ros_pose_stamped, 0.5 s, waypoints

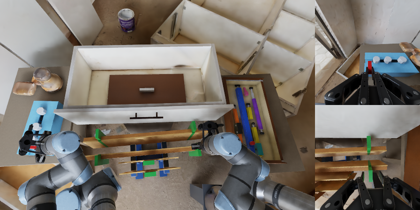R 266 -231 641, 10 1 -99, 13 -99 0, 52. L 215 525 725, -2 75 -66, 100 2 0, 14. Camera 148 6 1476, 37 -1 -93, 4 -100 2
right_pose: {position: {x: 0.2655, y: -0.2314, z: 0.6405}, orientation: {x: -0.997, y: -0.063, z: -0.051, w: 0.003}}
right_gripper: {position: 0.0522}
left_pose: {position: {x: 0.2146, y: 0.5246, z: 0.7245}, orientation: {x: -0.636, y: -0.653, z: -0.289, w: 0.294}}
left_gripper: {position: 0.0136}

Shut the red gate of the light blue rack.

right_gripper: {position: 0.0519}
left_pose: {position: {x: 0.2135, y: 0.5575, z: 0.7315}, orientation: {x: -0.673, y: -0.687, z: -0.192, w: 0.196}}
left_gripper: {position: 0.0000}
